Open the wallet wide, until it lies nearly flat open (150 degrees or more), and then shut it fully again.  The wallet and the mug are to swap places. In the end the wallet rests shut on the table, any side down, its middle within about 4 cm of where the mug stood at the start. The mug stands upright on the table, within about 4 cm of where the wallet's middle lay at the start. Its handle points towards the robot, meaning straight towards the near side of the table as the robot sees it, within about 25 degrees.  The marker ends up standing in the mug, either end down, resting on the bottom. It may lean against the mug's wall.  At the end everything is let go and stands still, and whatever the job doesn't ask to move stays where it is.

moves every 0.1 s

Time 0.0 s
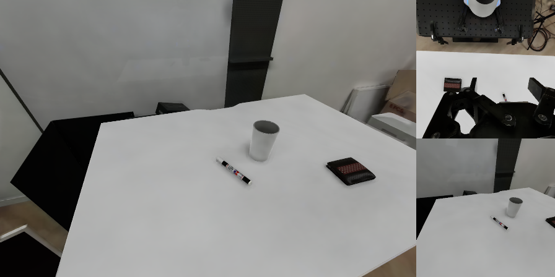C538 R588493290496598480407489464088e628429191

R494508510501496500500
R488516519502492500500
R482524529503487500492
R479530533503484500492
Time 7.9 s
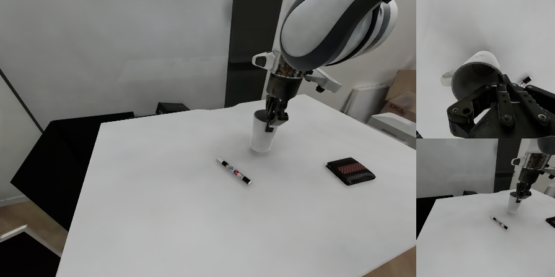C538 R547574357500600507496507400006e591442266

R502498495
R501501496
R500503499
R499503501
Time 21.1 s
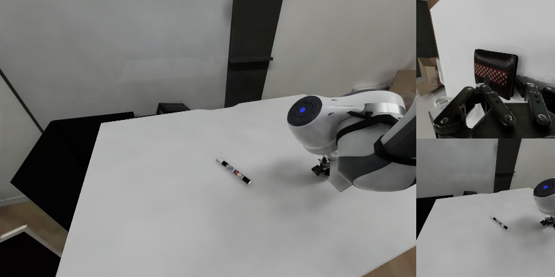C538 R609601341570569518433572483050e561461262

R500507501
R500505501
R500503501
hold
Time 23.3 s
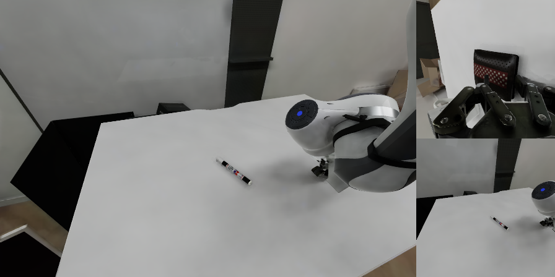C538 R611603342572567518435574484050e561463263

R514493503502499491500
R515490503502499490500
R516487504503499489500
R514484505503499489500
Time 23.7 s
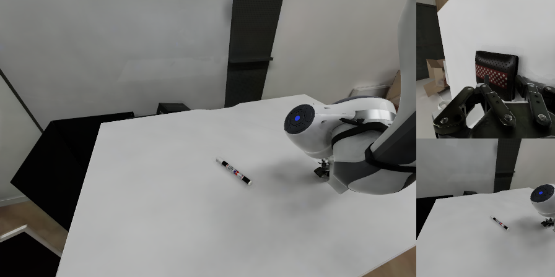C538 R614602342575563517439577485050e559465263

R513481506503498489500
R512478507503498490500
R513476507503498491500
R514474508503498493500
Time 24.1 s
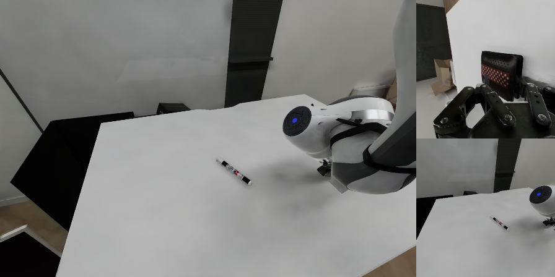C538 R616599343579559518443581487050e557466262

R514472507502497494500
R516471506501497495500
R516470503501498495500
R517469501500498499500
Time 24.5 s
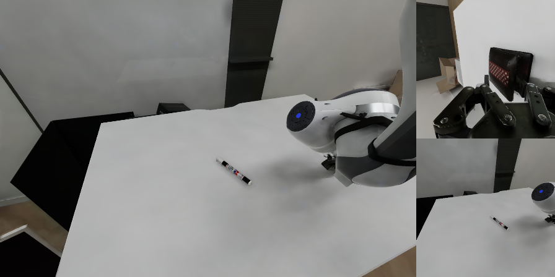C538 R620595346580556519445583488050e558465261

R518467499498498503500
R521469498496498511500
R522472496493497518500
R523479494492497523500
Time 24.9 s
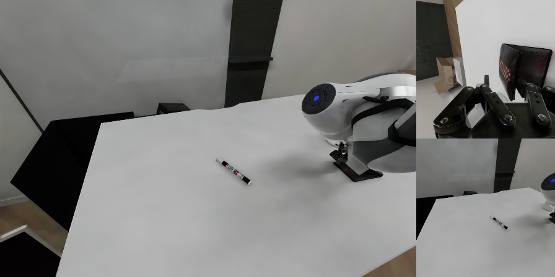C538 R625589349576562519439578488050e563460263

R523483492491498525500
R520487492491498526500
R516489492491497526500
R511492492492497527500
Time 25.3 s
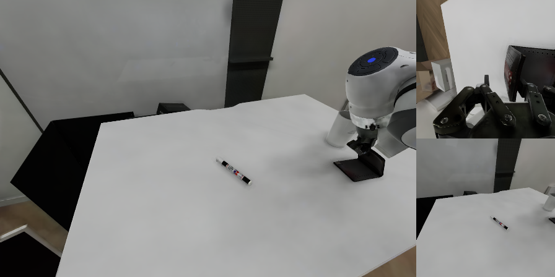C538 R634587350560579514423561482050e580449267

R509493492493498527500
R504494492493498526493
R500495491493498526493
R497496492494497525486
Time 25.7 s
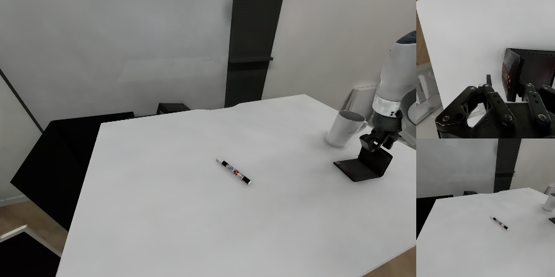C538 R637589350538592507410538480043e599443270

R496495493495496525493
R497494495496496524488
R499494497496496523494
R498492498497497516490
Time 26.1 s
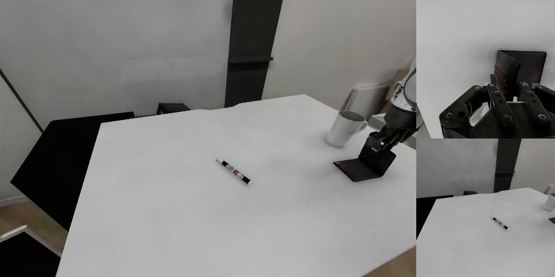C538 R637591349514599504403514479031e613441271

R497490498497497509495
R494489498498497504492
R490490497498496502500
R491490496499496501474
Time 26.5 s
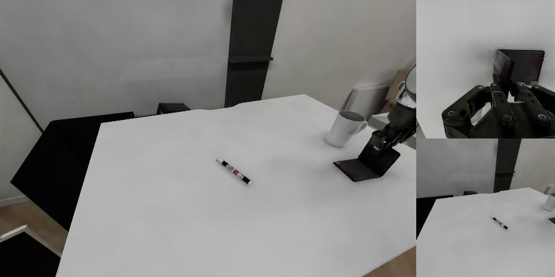C538 R637591350509600503403509478022e617441271

R494490496499497501477
R497489496499497501479
R497490495499497501489
R497484496499498500490
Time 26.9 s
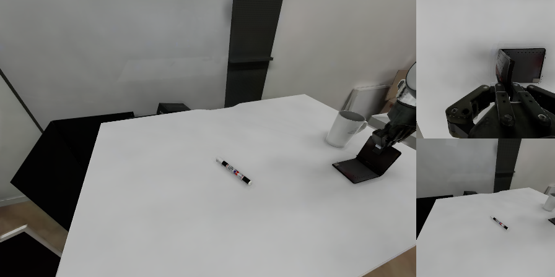C538 R637589349508600502403509476010e617440270

R498479496499499500490
R499483496
R500489497
R500496496
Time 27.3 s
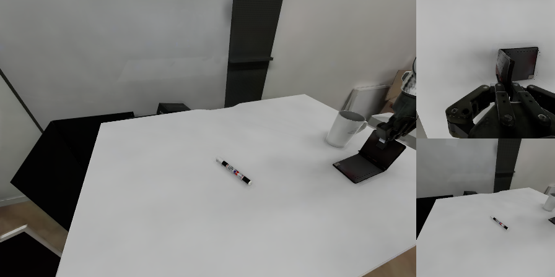C538 R636584350508600501403508476010e617438266

R501501496
R501503495
R501503496
R501502497
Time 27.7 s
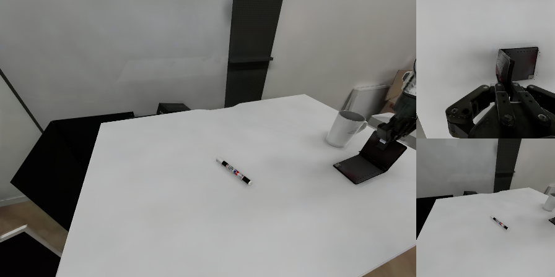C538 R636584349507600501403507476010e617438266

hold
hold
R502499501
R502499501
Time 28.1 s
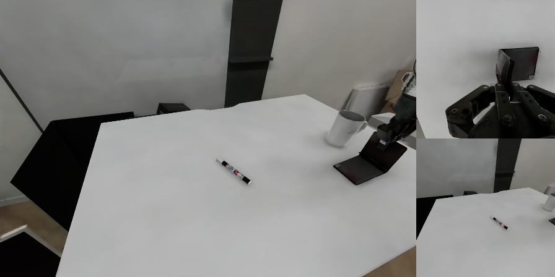C538 R636584348508600501403508476010e616438266

R502499501
hold
hold
hold
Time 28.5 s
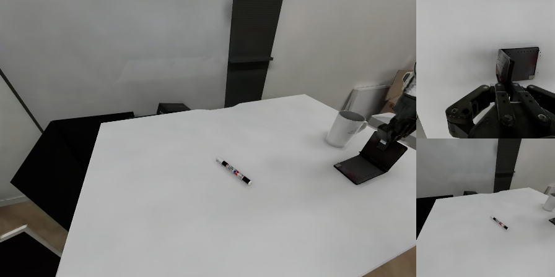C538 R636584348508600501403508475010e616438266

hold
R487500504
R474500508
R460500512
